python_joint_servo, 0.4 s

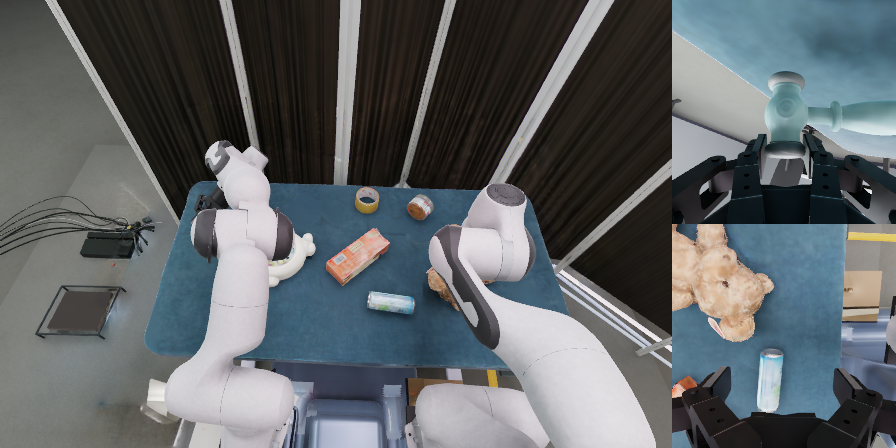R joints 0 -40 1 -154 0 113 45, 331 -250 304, 0 -2 -100, -100 -1 0, 85. L joints -3 53 20 -79 32 97 -15, 563 548 97, -56 62 -55, -60 -76 -25, 31. Camera -121 48 1141, 57 2 -82, 7 -100 2
right.servo_j([-0.005, -0.706, 0.018, -2.685, -0.007, 1.980, 0.789])
right.gripper.move(0.085)
left.servo_j([-0.050, 0.932, 0.346, -1.371, 0.559, 1.695, -0.258])
left.gripper.move(0.031)

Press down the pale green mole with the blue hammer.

left.servo_j([-0.048, 0.942, 0.346, -1.363, 0.557, 1.697, -0.271])
left.gripper.move(0.000)
